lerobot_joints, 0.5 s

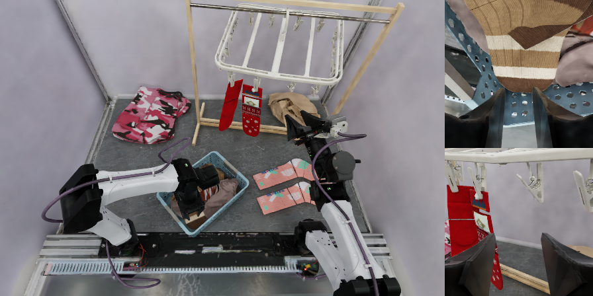R joints 2 38 30 33 -16 7, 292 -240 371, 86 32 39, 34 -94 0, 49. L joints -63 85 59 -65 -6 -86, 90 86 83, 7 7 -99, 39 -92 -4, 28. Camera -193 1 891, 57 -2 -82, -1 -100 2
{"right_j1.pos": 2.0, "right_j2.pos": 38.3, "right_j3.pos": 30.0, "right_j4.pos": 32.5, "right_j5.pos": -15.8, "right_j6.pos": 6.9, "right_grip.pos": 57, "left_j1.pos": -63.0, "left_j2.pos": 85.2, "left_j3.pos": 59.2, "left_j4.pos": -65.4, "left_j5.pos": -6.4, "left_j6.pos": -86.4, "left_grip.pos": 32}

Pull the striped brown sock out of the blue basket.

{"right_j1.pos": 2.0, "right_j2.pos": 38.3, "right_j3.pos": 30.0, "right_j4.pos": 32.5, "right_j5.pos": -15.8, "right_j6.pos": 6.9, "right_grip.pos": 58, "left_j1.pos": -61.5, "left_j2.pos": 85.5, "left_j3.pos": 55.7, "left_j4.pos": -60.0, "left_j5.pos": -4.4, "left_j6.pos": -83.6, "left_grip.pos": 32}
